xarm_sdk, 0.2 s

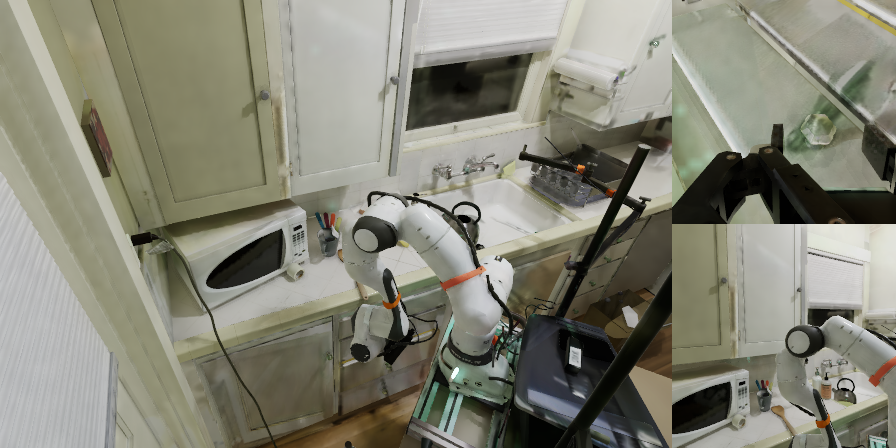R 288 -176 -139, 1 -87 -49, 33 46 -82, 61. Camera -9 792 1095, 40 -69 -60, -87 -50 0
arm.set_servo_cartesian([287.8, -175.6, -138.8, -120.9, 16.9, 170.5])
arm.set_gripper_position(585)

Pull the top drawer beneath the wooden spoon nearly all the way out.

arm.set_servo_cartesian([291.2, -204.6, -153.4, -120.2, 18.0, 170.1])
arm.set_gripper_position(583)
